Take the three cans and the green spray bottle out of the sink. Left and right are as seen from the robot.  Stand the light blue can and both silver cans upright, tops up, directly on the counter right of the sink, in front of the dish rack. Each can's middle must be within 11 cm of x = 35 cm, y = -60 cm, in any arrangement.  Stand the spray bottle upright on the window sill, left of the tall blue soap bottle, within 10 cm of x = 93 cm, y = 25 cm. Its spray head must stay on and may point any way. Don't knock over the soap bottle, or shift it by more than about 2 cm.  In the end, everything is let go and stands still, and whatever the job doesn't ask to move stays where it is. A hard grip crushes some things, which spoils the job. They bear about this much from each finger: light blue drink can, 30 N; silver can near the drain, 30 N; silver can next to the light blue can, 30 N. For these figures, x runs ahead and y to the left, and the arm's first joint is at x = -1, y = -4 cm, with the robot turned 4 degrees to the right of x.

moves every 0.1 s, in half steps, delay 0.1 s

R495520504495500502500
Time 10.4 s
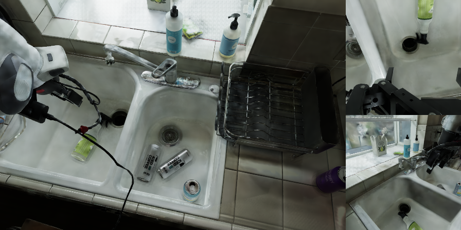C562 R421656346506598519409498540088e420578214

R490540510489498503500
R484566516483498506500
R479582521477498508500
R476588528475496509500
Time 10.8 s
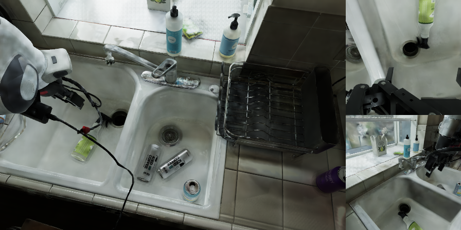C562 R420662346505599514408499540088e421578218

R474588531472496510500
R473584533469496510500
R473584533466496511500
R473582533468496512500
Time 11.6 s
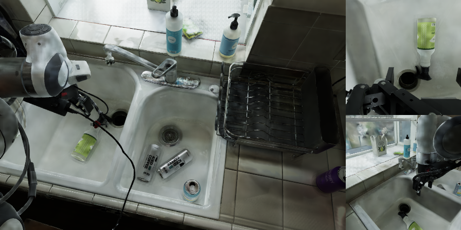C562 R415690351496599487407502538088e427582247

R474582527479498509500
R474582527481498510500
R474582527482498508500
R476582528482498508500
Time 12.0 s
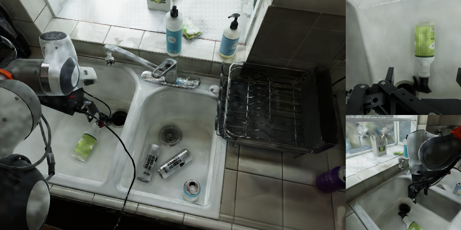C562 R412704354492597478407501537088e429587260

R477582529482498508500
R478584527483498506500
R478584527483496506500
R481586526483496506500
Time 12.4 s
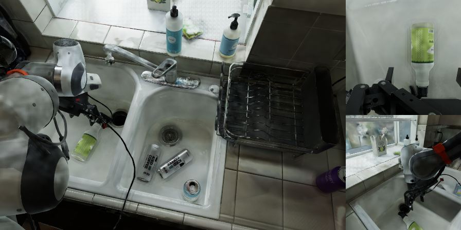C562 R409717356489595470407500537088e431595272

R481586526483496506500
R484586525484496505500
R487588525484496505500
R491560520487496502500
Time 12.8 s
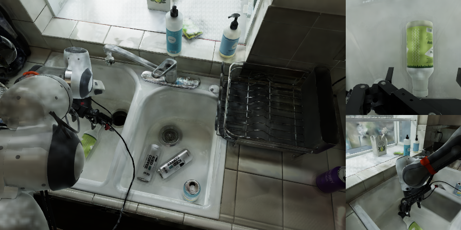C562 R406731358485592463407499537088e433604282

R494556519487496502500
R495548518490496501500
R496544516490496501500
R499532513493496501500
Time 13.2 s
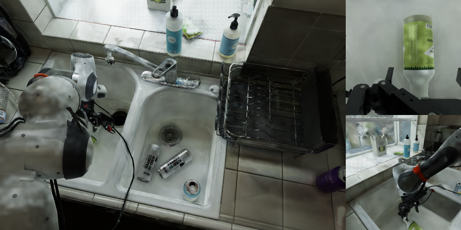C562 R404740359483589458407499537088e433612289

R499528511493496501500
R501524507494496499500
R502522505494496499500
R502520505494496499500
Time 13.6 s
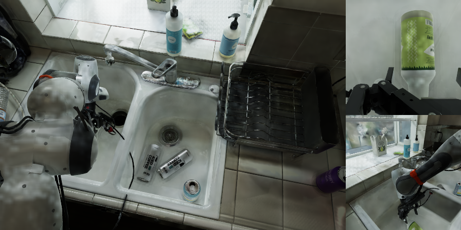C562 R403746359482588456407499537088e433617292

R502518505494496499500
R502516505496496500500
R503516504496494498500
R503514504496494498500
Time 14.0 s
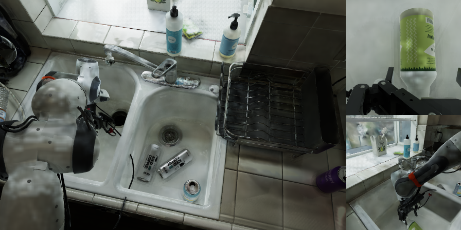C562 R403749359481587454407499536088e433620294

R504508505496496498500
R504502505
R506498506
R506496506
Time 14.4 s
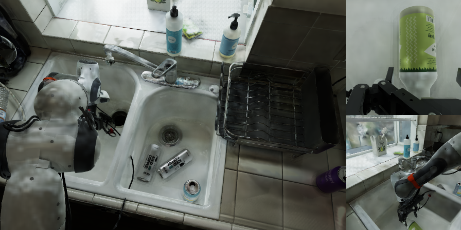C562 R402751359481586454407499536088e433622295

R506496506
R507496504
R504496505
R503498504
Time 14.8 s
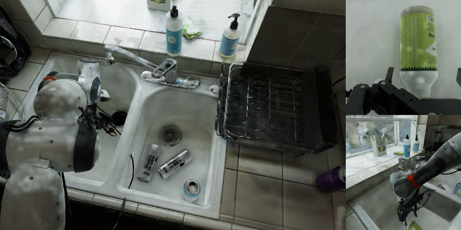C562 R403750359482586453407499536088e433622295

hold
hold
hold
hold
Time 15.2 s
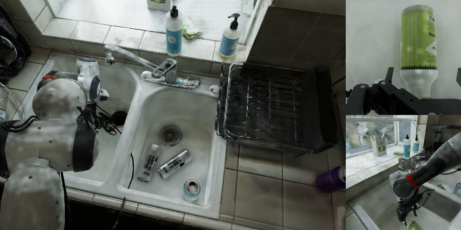C562 R403750360483586452406500535088e432623295

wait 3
R497516494
R492532489497502501500
R489544483
R488552480
R486552481
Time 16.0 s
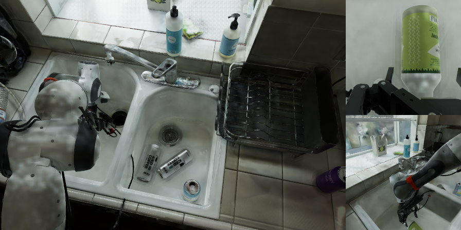C562 R403754358482585451406501535088e432624296

R486550481
R488546480
R490542481
R493532484
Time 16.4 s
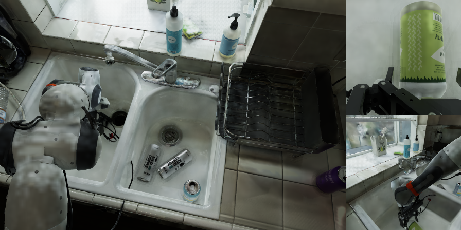C562 R401761355482585450406500535088e432627297

R493526487
R498516492
R498510495
R499506497
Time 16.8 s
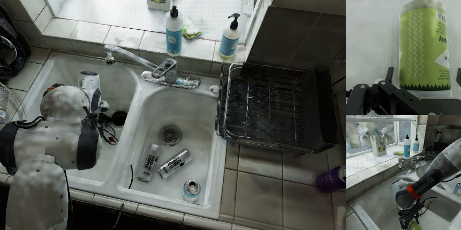C562 R400764353482584450406500535088e432629298

R498504499
R498504499
hold
R500498496503502499460
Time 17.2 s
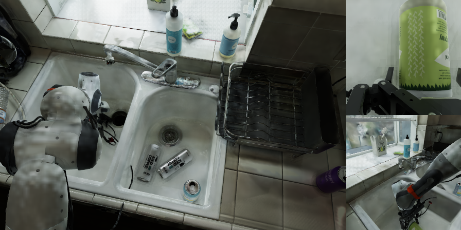C562 R400765353482585451406500535088e432629298

R500494496501500498460
R502492496501500498460
R501490498501500498460
R501492498500502500460
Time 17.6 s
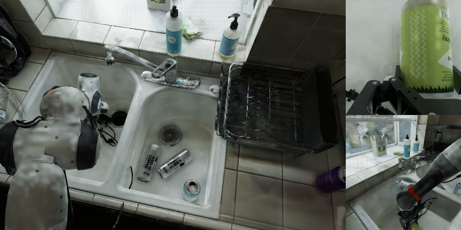C562 R400765353482586452406500535068e432628298

R500494500500502500460
R500494500500502500460
hold
hold
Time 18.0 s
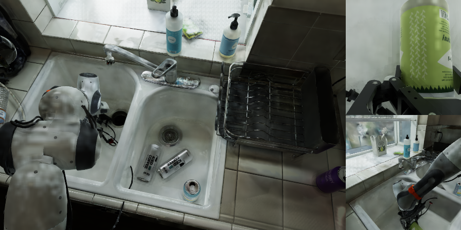C562 R400765353482586452406500535068e432627297

hold
hold
R499482506502500501490
R499462513503498499490
R500426530510496499490
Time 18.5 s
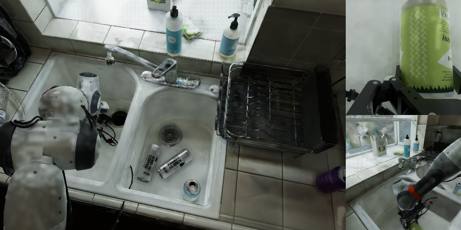C562 R400764353482586452406500535068e432626297

R498398540515494497490
R498378545518492496490
R498370545521492495490
R501372544522490494490
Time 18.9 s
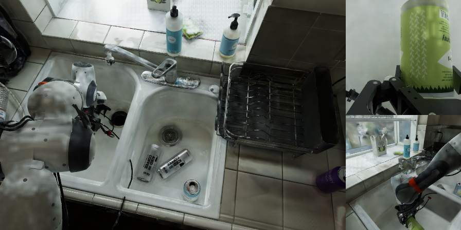C562 R400751361484590460406498534068e431619293

R504376543522490494490
R504416525515492494490
R504456509506494497490
R502488496501494498490
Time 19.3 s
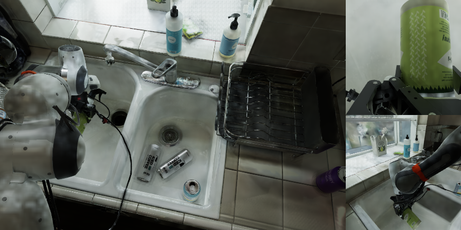C562 R400733368487595470405497532068e430609287

R502506492
R502510496
R502506501
R500504504
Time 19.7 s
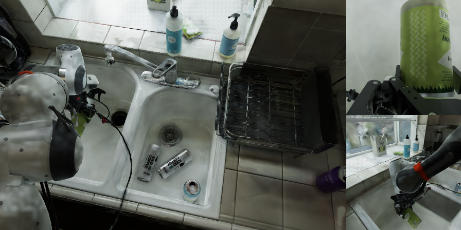C562 R400732367488595470405498531068e429608286

R498502504
R498502504
R500502504
R500502504
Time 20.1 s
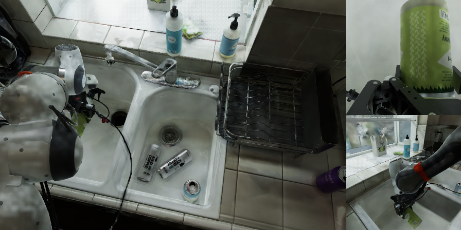C562 R400733367489595470404498530068e429608286

R502502505
R502502505
R500500504
hold
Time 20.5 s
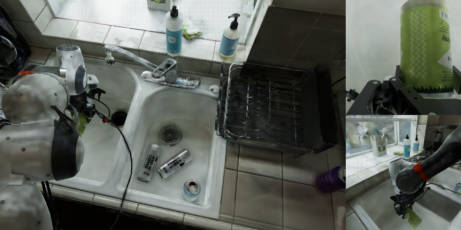C562 R401733368488595470404497529068e430608286

hold
hold
hold
hold
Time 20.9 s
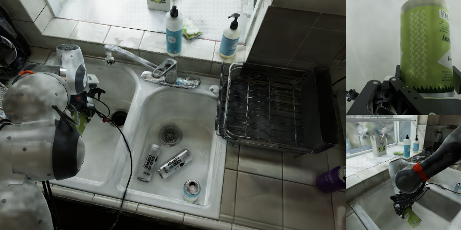C562 R400733368488595470404497529068e430609286

hold
R499474513510498499490
R501448528520496497490
R500416546530494496490
R502392554535492494490
R504380555535492494490
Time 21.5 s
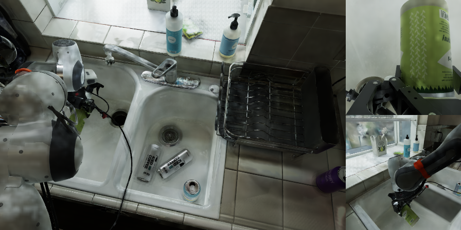C562 R400727373489597477404496527068e429606284

R505378553533492493490
R503382552532492492490
R501386556531492494490
R499390561531492494490
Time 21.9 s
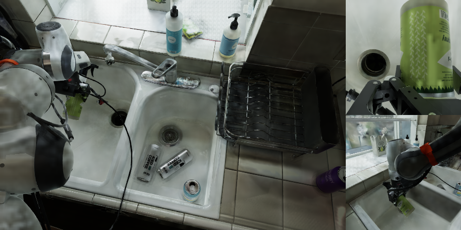C562 R401709382493599491403495522068e428600278

R498392565531492494490
R499392568530494496490
R499394568530494496490
R498394570530492496490
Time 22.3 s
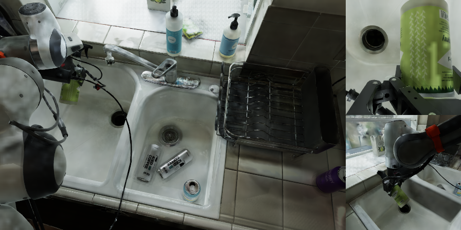C562 R401693391495600504402495519068e427597275

R497396571530492496490
R496398573531492497490
R496402578532492495490
R496408578532492495490
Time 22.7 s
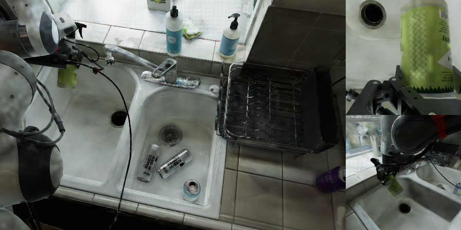C562 R401678401497598517401494515068e427595273

R496412578534490496490
R497422580534490496490
R498428583536490497490
R497438588538488498490
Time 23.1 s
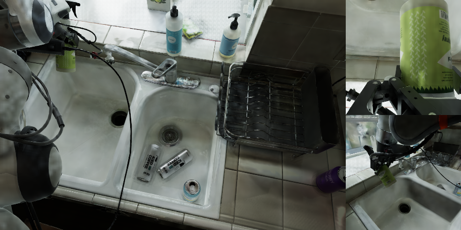C562 R401665412498595531401495510068e426596274

R496446594540488497490
R499458602545486497490
R499466606547486498490
R499478609549484497490
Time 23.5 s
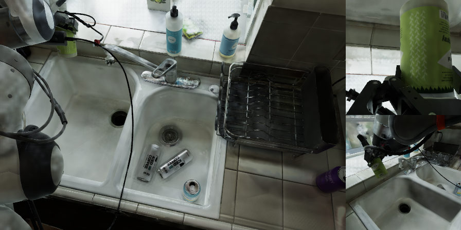C562 R401657424497587549400495504068e427597275

R501484610549484497490
R501492610552484497490
R501498610554484498490
R500498582540488497490
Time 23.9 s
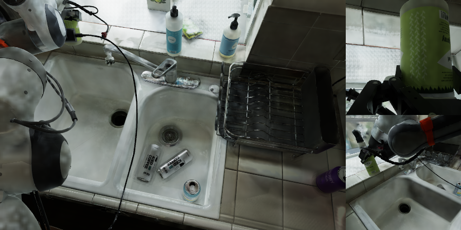C562 R402655438494574567400496495068e428601280

R501506573538488498490
R499504568535490499490
R498502565535490499490
R497500551526492498490
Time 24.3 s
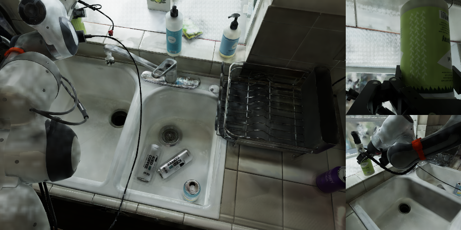C562 R402658448490562578401498490068e429608286

R497504539522494498490
R496504532519494499490
R496502528519496499490
R496504523517496498490
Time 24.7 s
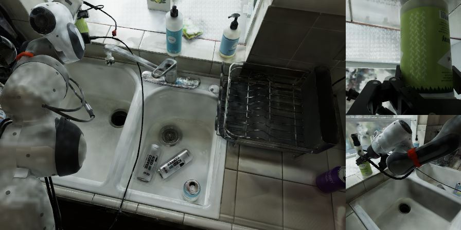C562 R402661452489557581401499487068e429613290

R497504521515496497490
R496502520514496499490
R494508519513496498490
R493512517513496498490
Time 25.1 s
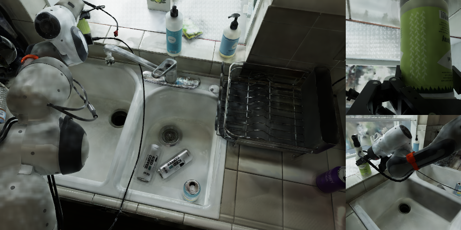C562 R403663454488553584401499486068e429615291

R495510513510498499490
R494510511508498498490
R493510508505498498490
R494510506505498498490
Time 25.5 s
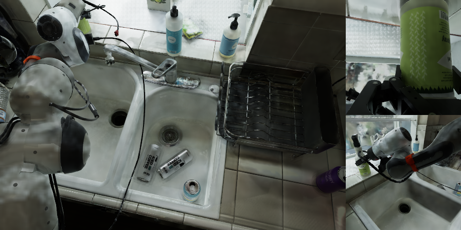C562 R403663455487551585401500486068e429617292

R494510506505498498490
R494510503
R495510502
R497510501
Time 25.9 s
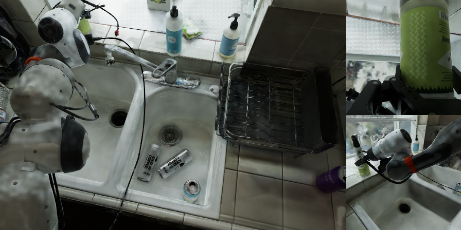C562 R402663456487549586401500485068e429618293

R498510499
R498510499
R499510497
R499510497
R499510497497500501521
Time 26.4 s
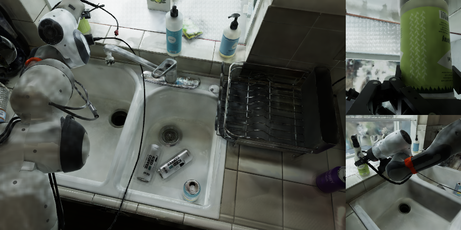C562 R402663456487548587401501485068e428618293

R499510497497500501521
R499510497497500501521
R501504498497500501514
R503490499
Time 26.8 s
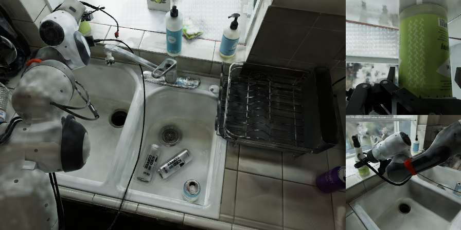C562 R402666456487549586401501485086e428619293

R503480499
R503480499
R502486496
R501492494
